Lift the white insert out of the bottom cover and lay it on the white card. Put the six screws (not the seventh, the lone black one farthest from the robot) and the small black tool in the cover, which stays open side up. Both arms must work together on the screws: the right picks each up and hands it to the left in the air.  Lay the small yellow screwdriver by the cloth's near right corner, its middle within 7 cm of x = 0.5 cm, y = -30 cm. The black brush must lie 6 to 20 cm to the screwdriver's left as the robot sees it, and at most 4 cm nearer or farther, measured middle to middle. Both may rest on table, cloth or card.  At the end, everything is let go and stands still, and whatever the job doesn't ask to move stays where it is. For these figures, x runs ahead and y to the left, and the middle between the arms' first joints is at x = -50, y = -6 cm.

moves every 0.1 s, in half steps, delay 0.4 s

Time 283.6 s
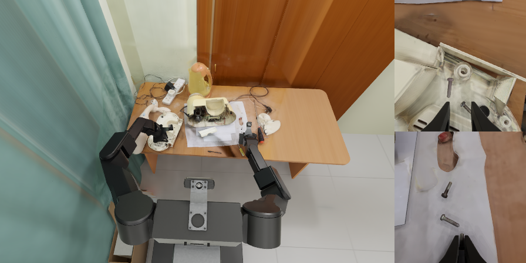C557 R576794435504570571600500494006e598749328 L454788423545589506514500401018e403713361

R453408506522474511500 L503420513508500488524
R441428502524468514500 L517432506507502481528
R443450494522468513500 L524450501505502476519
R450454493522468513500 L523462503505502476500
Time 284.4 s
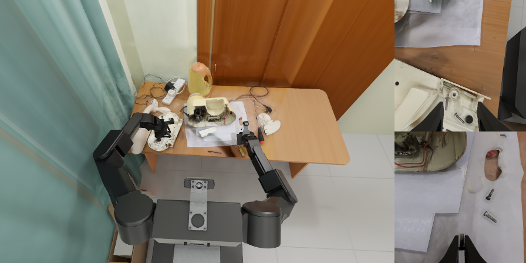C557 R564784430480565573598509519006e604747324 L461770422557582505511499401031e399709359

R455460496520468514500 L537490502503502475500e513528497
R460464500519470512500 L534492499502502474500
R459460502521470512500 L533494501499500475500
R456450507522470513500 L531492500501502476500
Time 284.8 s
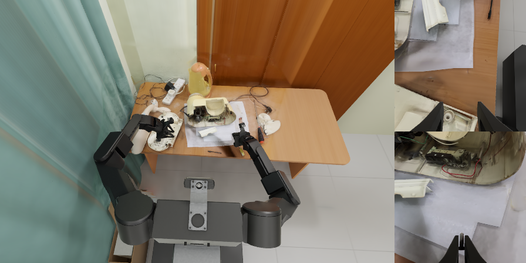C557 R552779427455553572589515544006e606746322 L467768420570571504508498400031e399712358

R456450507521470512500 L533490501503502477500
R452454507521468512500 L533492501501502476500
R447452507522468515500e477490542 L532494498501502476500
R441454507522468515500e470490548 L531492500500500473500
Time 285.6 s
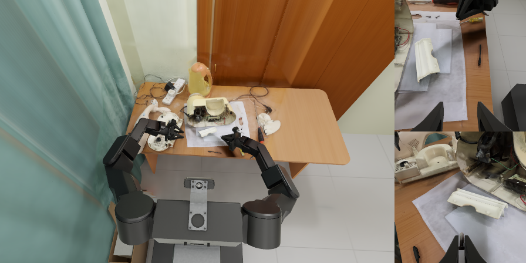C557 R534775419418529549555516582006e604743329 L481766418590543501502498400031e405721358

R437454505519468516500 L532496498501502476500e525502512
R437454502519468516500 L533494501501502476500e528500516
R436452504520468514500 L534506494502506483500
R436450499520466514500 L539490502502502479500
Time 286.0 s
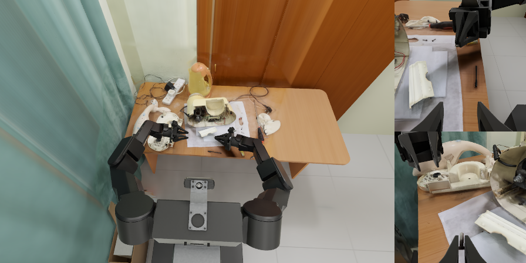C557 R524771417406516531533512594006e598740338 L488765416596526498499499400031e410725359

R455456505513480509500 L526496502501502489500
R477466511507492504500 L526498502500502491500
R494472508507498504500 L527500504500500491500
R496476509506498501500 L528500503
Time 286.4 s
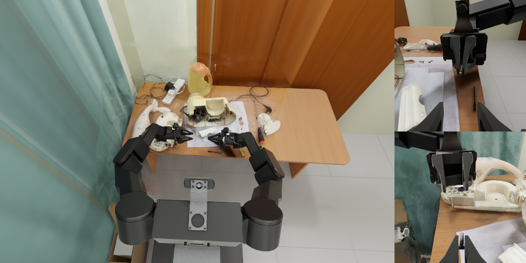C557 R514768414401503510510504599006e590735349 L495764415600508496497499400031e415727361

R494470508505498503500 L527496500
R492468507507498504500 L519496503
R494470508507498504500 L519494503
R496478504 L518494500
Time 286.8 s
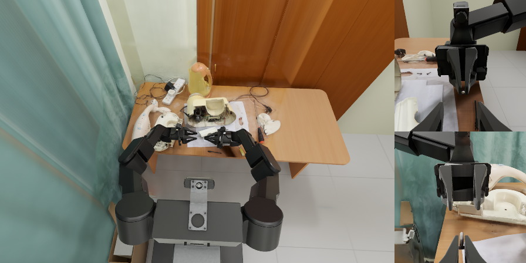C557 R510767414400502505505503600006e585732353 L501764415600500495495500400031e420728362

R498486504 L515494501
R498496499 L513494502
L514492503
L517492502
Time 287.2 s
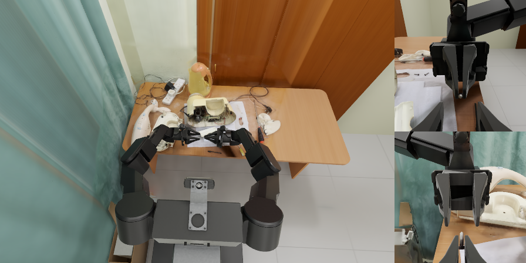C557 R510765414400501505505501600006e585731354 L504765414600502495495500400031e422728363

Re502490505 L514490503
Re502490505 L509490504
R504506497 L502490505
R507500504 L502490505
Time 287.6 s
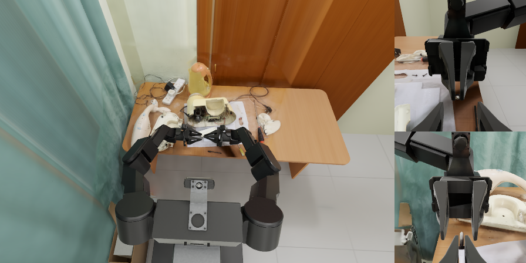C557 R509764415400501504504500600006e585731354 L507765414600502494494500400031e423729363

R505500503 L499492506
R504500502 L499490506
L500494504
L501494503
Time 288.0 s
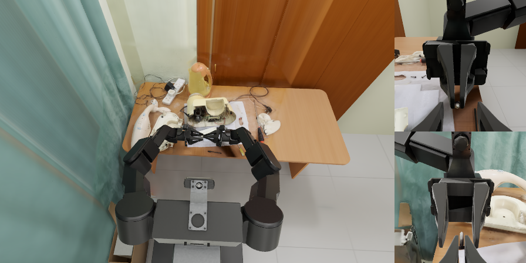C557 R509764414400501504504500600006e585730355 L508765414600502494494500400031e424729363

hold
hold
hold
hold
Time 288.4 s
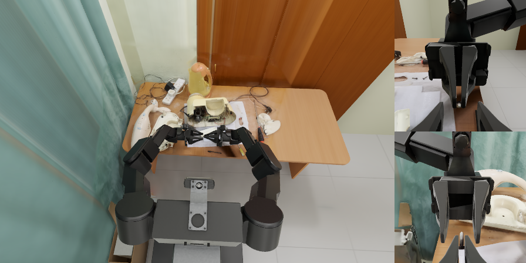C557 R509764414400501504504500600006e586730354 L508764414600501495495500400031e424729363

L500500500501500498495
L500500500501500498495
L501502498500500500490
L501502498499500502490
L501502498500502500490
L498500499501500498491
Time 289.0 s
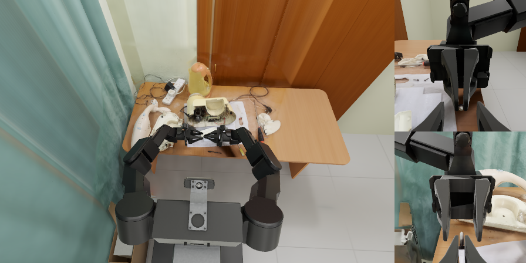C557 R509764414400501504504500600006e586730355 L508764415600500495495500400028e424729363

L500504500501500503493
L498502499500500500495
L497502501500500500495
hold
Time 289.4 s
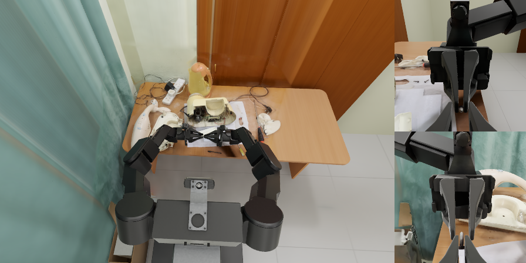C557 R509764414400501504504500600006e586730355 L509763415600499495495500400012e424729363

hold
hold
L497500501500500500505
hold
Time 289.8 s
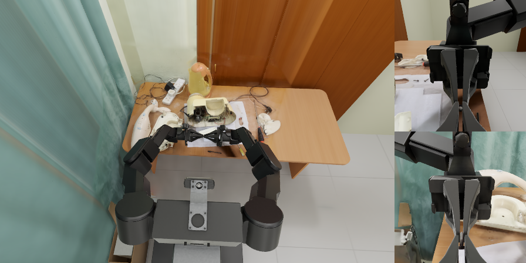C557 R509764415400501504504500600006e586730355 L509764415600500495495500400003e424729363

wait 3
R500502500500500500525
R500502500500500500525
R500500500500500500516
hold
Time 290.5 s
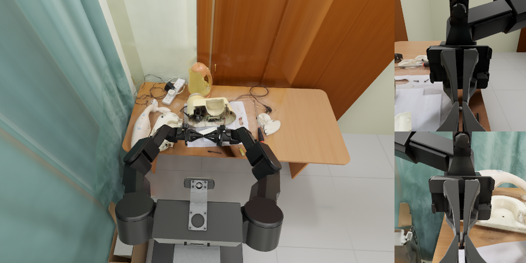C557 R509764415400501504504500600006e586730355 L509763415600499495495500400003e424729363

hold
hold
hold
R522500500 L479502501
